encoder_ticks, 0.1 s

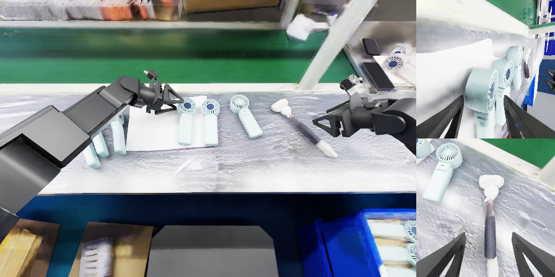R joints -12 53 24 -96 -52 15 45, 541 -312 113, 54 37 -76, 56 -83 0, 59. L joints 41 -28 -51 55 104 -6 -56, 641 134 51, 18 -80 -57, -7 -59 81, 51. Torso joints 62. Base. Camera 217 26 549, 50 0 -87, 0 -100 0
1913,2657,2316,952,1452,2221,2564,59,2509,1731,1468,2678,3228,1977,1415,51,62,0,0,2048

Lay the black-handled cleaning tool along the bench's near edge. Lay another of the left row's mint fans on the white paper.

1913,2657,2316,952,1452,2221,2564,60,2508,1668,1469,2818,3218,2134,1451,52,62,0,0,2048
